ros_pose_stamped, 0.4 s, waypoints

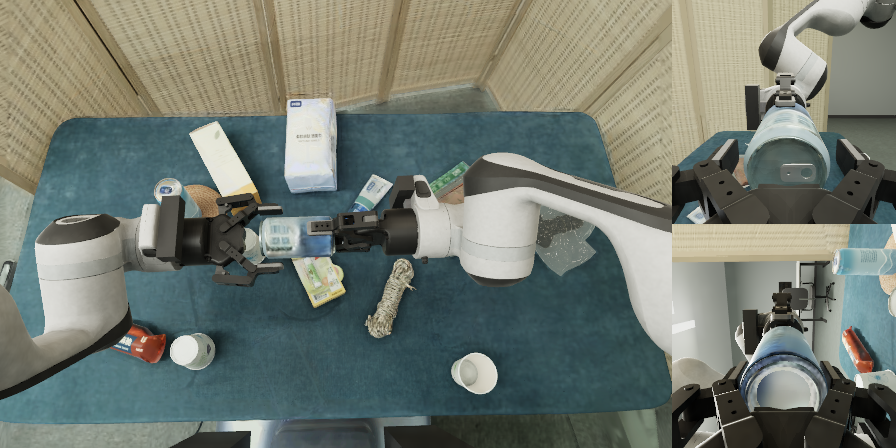R 425 -19 270, -3 100 1, 0 1 -100, 62. L 422 41 274, 3 -100 0, -100 -3 0, 85. Camera 230 -35 876, 33 -2 -94, -3 -100 2
right_pose: {position: {x: 0.4255, y: -0.0186, z: 0.2700}, orientation: {x: -0.704, y: -0.008, z: 0.011, w: 0.710}}
right_gripper: {position: 0.0619}
left_pose: {position: {x: 0.4222, y: 0.0406, z: 0.2740}, orientation: {x: 0.509, y: -0.491, z: 0.506, w: 0.493}}
left_gripper: {position: 0.0850}

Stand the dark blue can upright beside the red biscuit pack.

right_pose: {position: {x: 0.4254, y: -0.0187, z: 0.2700}, orientation: {x: -0.704, y: -0.009, z: 0.011, w: 0.710}}
right_gripper: {position: 0.0218}
left_pose: {position: {x: 0.4224, y: 0.0400, z: 0.2728}, orientation: {x: 0.509, y: -0.492, z: 0.506, w: 0.493}}
left_gripper: {position: 0.0407}
